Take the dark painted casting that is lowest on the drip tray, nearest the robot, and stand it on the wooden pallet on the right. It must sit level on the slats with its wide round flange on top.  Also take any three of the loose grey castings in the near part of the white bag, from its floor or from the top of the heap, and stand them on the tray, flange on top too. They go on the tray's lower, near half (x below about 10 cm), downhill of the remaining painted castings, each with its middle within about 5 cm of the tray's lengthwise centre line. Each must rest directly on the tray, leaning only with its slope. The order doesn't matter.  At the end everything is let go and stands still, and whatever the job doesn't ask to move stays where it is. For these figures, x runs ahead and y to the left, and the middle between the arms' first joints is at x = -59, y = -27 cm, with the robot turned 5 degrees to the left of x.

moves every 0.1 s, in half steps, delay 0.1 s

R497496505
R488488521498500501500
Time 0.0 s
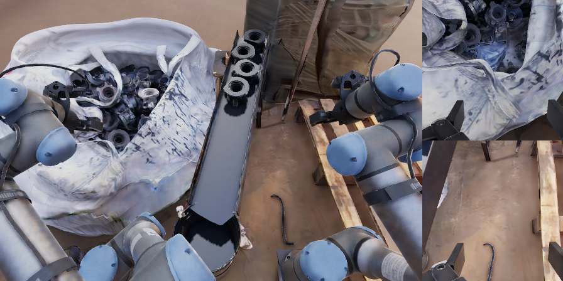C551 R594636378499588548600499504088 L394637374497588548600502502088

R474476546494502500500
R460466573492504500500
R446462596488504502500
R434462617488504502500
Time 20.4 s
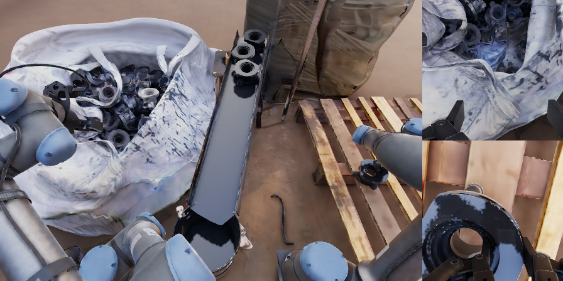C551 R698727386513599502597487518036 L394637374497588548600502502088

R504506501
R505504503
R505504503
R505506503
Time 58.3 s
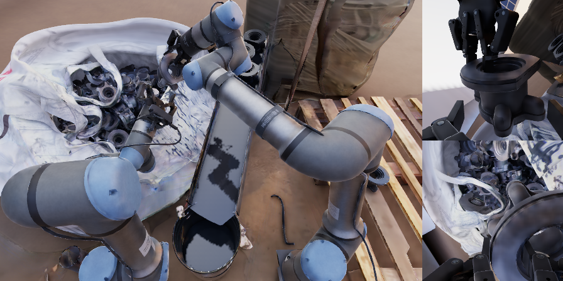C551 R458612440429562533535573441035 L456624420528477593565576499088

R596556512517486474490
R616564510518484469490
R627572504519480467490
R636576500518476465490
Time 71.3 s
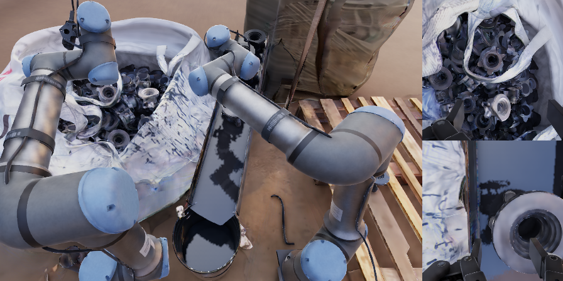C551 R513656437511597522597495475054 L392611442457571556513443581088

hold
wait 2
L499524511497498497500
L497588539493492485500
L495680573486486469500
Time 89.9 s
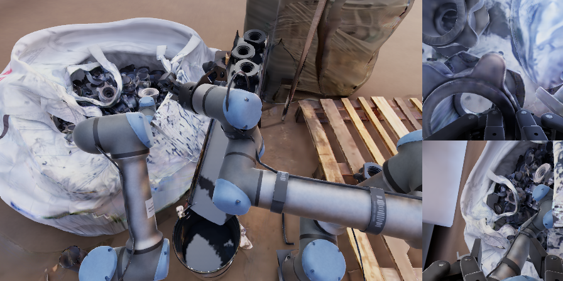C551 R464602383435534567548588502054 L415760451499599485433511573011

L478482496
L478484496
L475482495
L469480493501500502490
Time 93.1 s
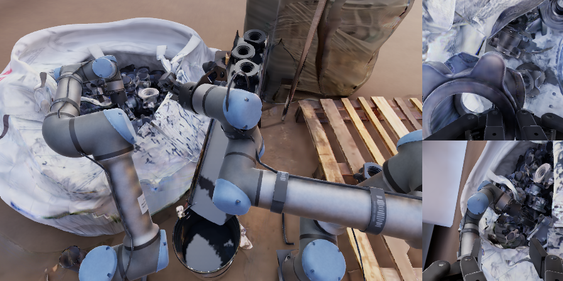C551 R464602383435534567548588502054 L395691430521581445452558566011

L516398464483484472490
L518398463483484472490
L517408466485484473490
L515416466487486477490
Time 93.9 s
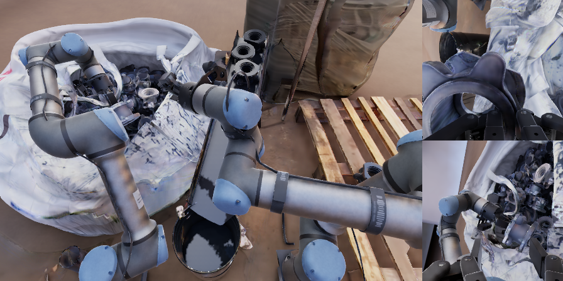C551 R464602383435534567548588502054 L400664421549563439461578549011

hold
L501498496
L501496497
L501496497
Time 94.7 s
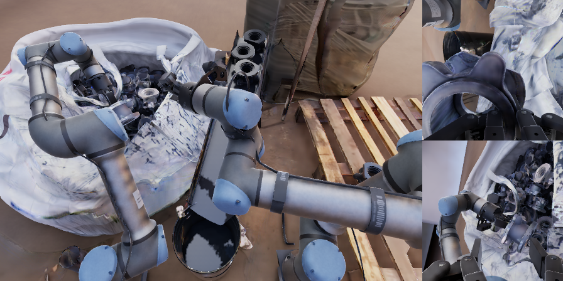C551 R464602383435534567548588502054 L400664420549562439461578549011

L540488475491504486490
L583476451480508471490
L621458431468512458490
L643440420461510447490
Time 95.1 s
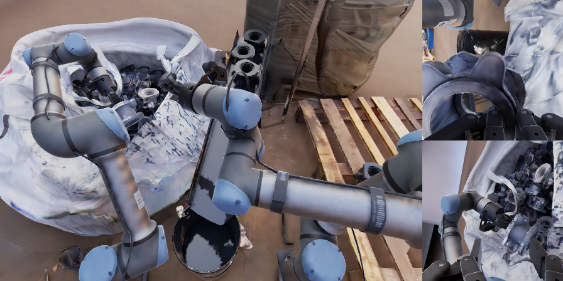C551 R464602383435534567548588502054 L412660413555547431476588541011

L654420414454508441490
L655406420450504440490
L646396431447500443490
L633394448449494451490
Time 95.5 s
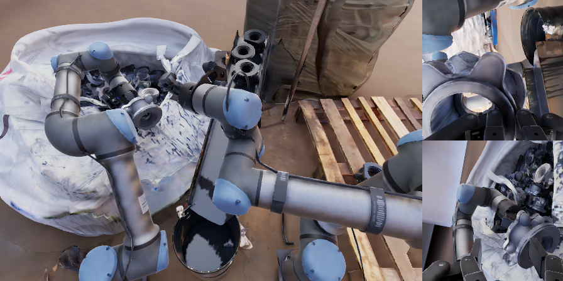C551 R464602383435534567548588502054 L440644399562502421512598513011

L614400462451490459490
L593416477459490469490
L570438489466492477490
L542462495479496486490
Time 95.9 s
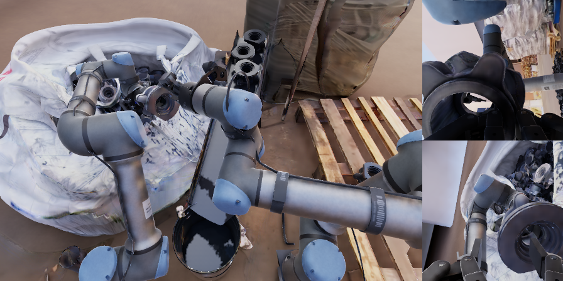C551 R464602383435534567548588502054 L459628394563468429534593488011

L518482498490498495490
L502494499
hold
hold
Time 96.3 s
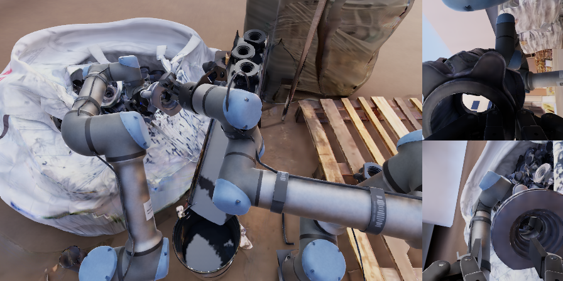C551 R464602383435534567548588502054 L461626394563464431536592485011

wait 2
R495504504
R490506509
R486508515501500504500
R486504515
R486506515503500503500
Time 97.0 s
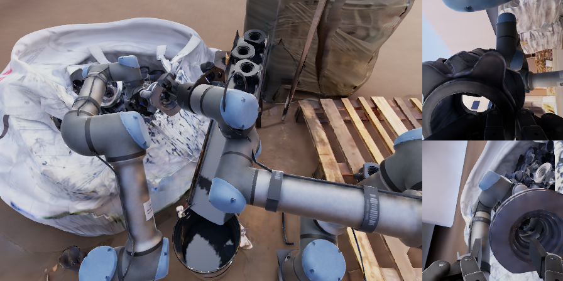C551 R462603385434533567546589502054 L461626394563463431536592484011

R486508515
R488506514503498503500
R490504509
R492502509
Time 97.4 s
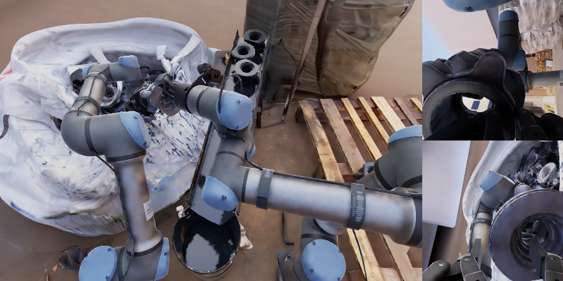C551 R460605387433531567545589504054 L461626394563463431536592484011

R492504509
R491502511
R492502509
R492500509
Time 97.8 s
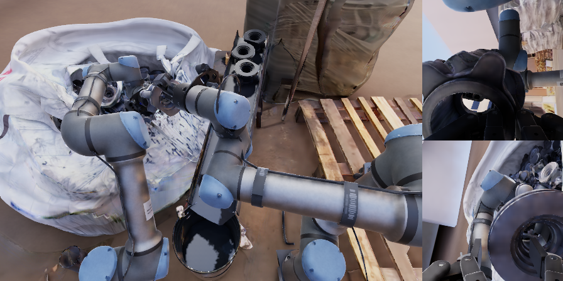C551 R458606389433531567545589504054 L461626394563463431536592484011

R494500508
R494500508
R495500506
R495500506
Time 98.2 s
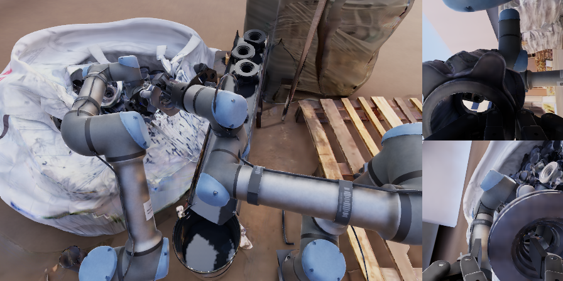C551 R457606390433531567545589504054 L461626394563463431536592484011

R495500506
R495500506
R497498505
R497498505
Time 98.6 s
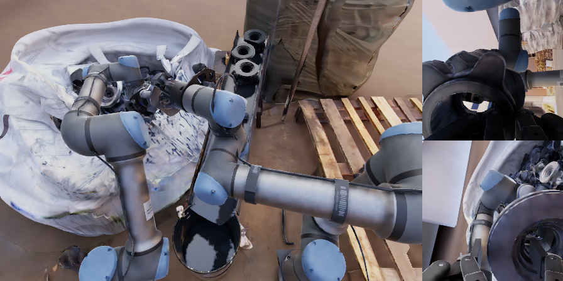C551 R456607391433531567545589504054 L461626394563463431536592484011

R497500505
R495500504
R497500503
R497498503
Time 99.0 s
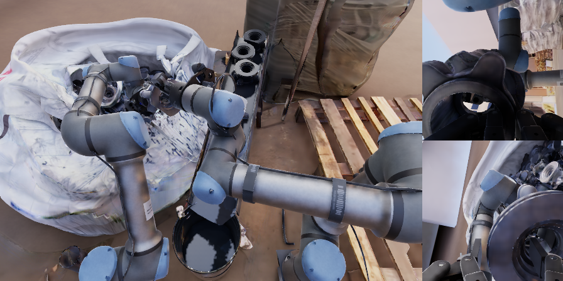C551 R455607392433531567545589504054 L461626394563463431536592484011

R497498505
R495500506
R495500506
hold
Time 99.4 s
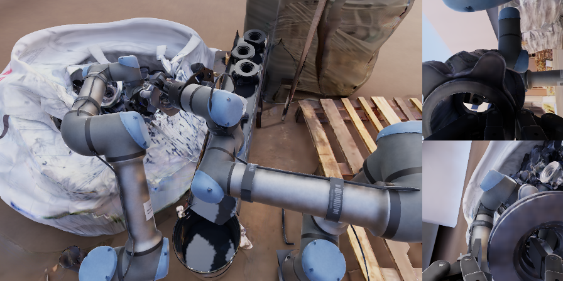C551 R455607392433531567545589504054 L461626394563463431536592484011

hold
hold
hold
R500498500500500500460
R500498500500500500460
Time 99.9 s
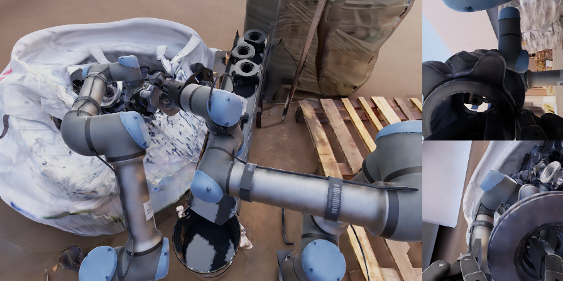C551 R455607392433531567545589504052 L461626394563463431536592484011

R500500500500500500460
R500500500500500500464
R500500500500500500464
R500500500500500500463
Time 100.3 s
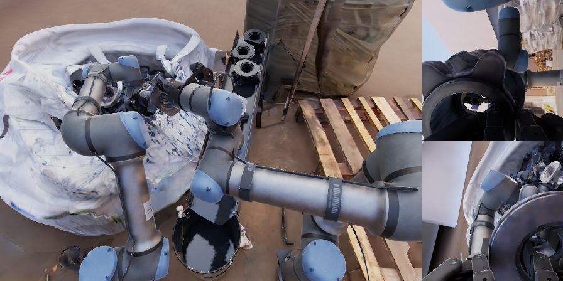C551 R455607392433531567545589504037 L461626394563463431536592484011

hold
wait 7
L500500500500500500525
L500500500500500500525
L500500500500500500525
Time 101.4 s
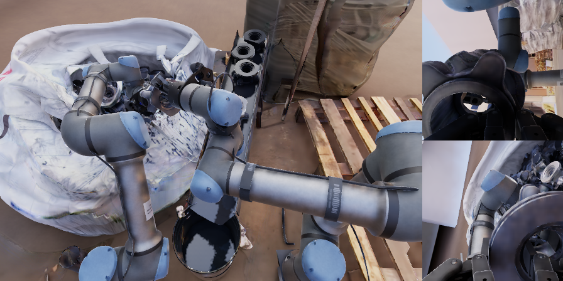C551 R454608392433532567546589504036 L461625393563463432536592484022

R502494499 L502506499500500500514
R502492499 L503506501
R502492499 L501504502
R502492499
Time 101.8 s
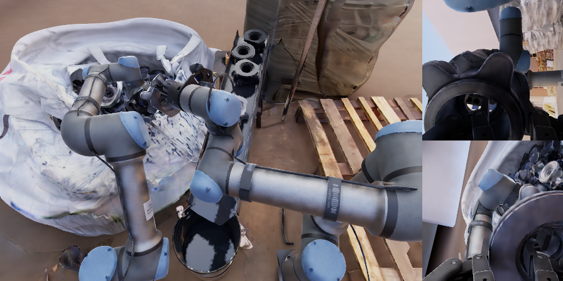C551 R454608392433532567546589503036 L461625393563463432536592484036

R502494499
R502494499
R502496499
hold
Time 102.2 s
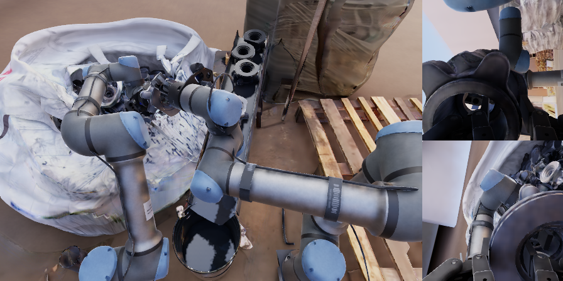C551 R455607392433531567545589504036 L461625394563463432536592484036

hold
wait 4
L478514524
L435538568
L417550582
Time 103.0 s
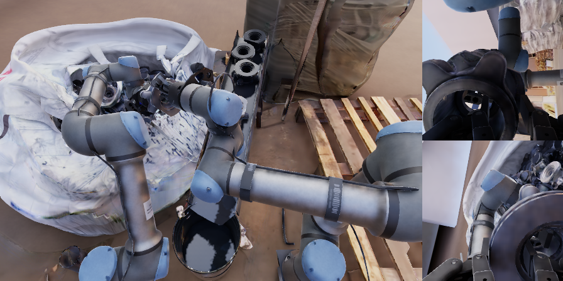C551 R455607392433531567545589504036 L457628398563463432536592484036

L445532553
L483510514
hold
hold
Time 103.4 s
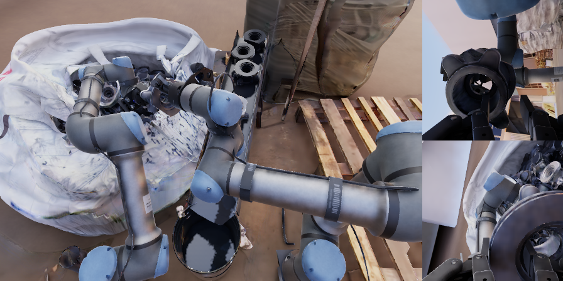C551 R455607392433531567545589504036 L450632405563463432536592484036

hold
R506508505499502496490
R524528516493504492490
R553560528482508483490
R582592535473512475490
R609618535465514469490
R633630530458518467490
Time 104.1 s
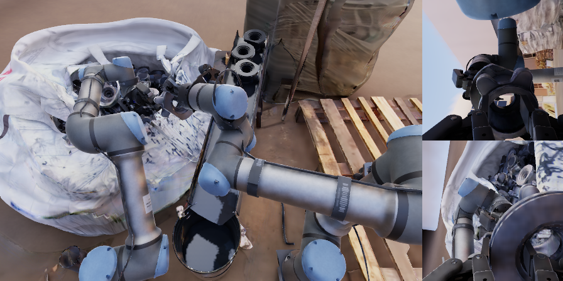C551 R465618397441546566555583491036 L450632405563463432536592484036

R651634520454522466490
R658632503453524469490
R656622489456524472490
R640604477459522477490
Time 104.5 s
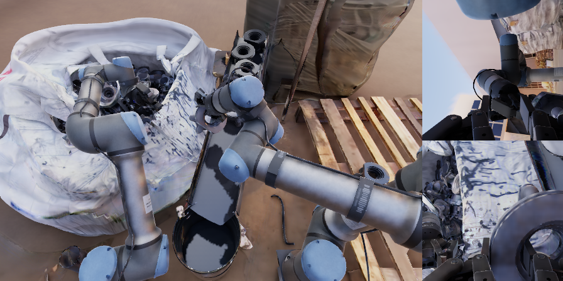C551 R496644400464576554567561458036 L450632405563463432536592484036

R610578476469518480490
R572550482479512488490
R531524490490506495490
R510510497
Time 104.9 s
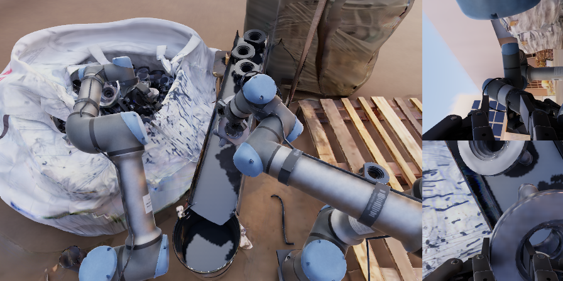C551 R511654397475586545567548444036 L450632405563463432536592484036

R501508497
R502506499
R501506497
R499506498
R499506498
R499504498
hold
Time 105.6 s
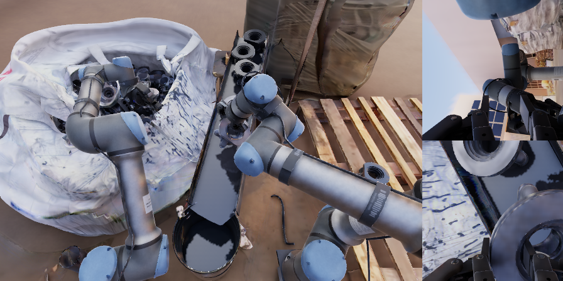C551 R511654397475586544567548444036 L450632405563463432536592484036

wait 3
R499508503499500498490
R499516504497500497490
R498522507496502495490
R499522509494502494490
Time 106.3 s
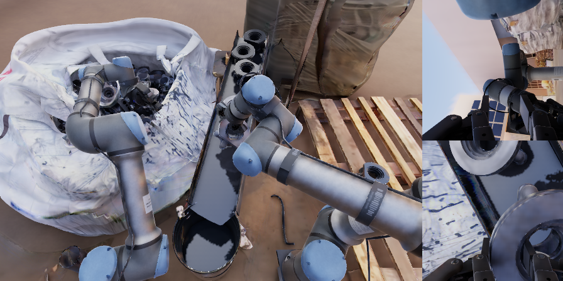C551 R511657397477587543568546443036 L450632405563463432536592484036

R499518509496502495490
R499516509494500495490
R498518507496500495490
R499520509494502495490
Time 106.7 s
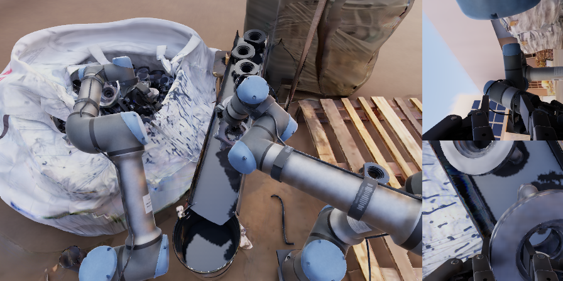C551 R510661398481590540569541441036 L450632405563463432536592484036

R498518507496502495490
R498516507
R498516507496500495490
R499516509496502495490
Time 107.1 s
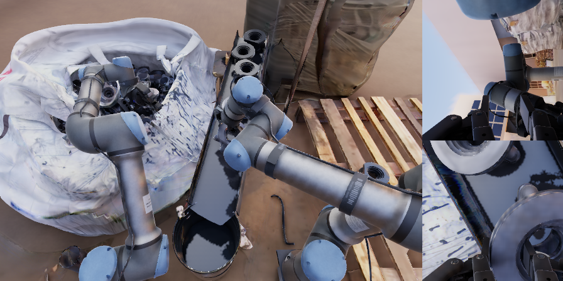C551 R510665399483591538570538440036 L450632405563463432536592484036

R499520509494502494490
R499518509494502495490
R499518509494502495490
R498518507
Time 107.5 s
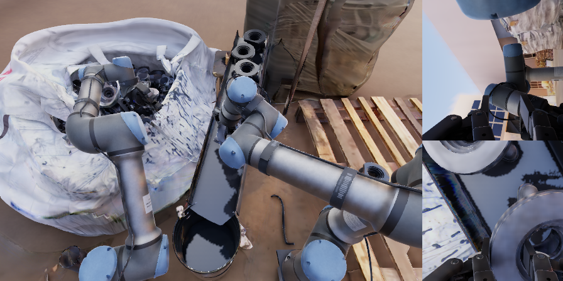C551 R510668400487593535571533438036 L450632405563463432536592484036

R498518507497502497490
R499518509496500495490
R500516506496500495490
R498514507496500495490
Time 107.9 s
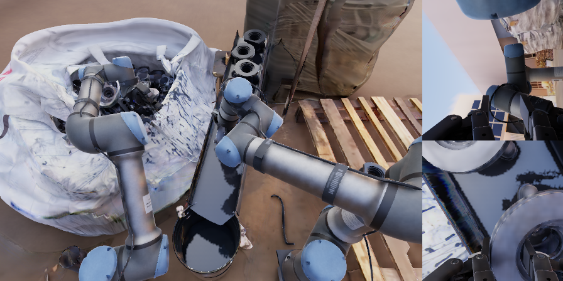C551 R509672401490594533571530436036 L450632405563463432536592484036

R498514507496502495490
R499516509494502495490
R500508508
R500508506494502495490
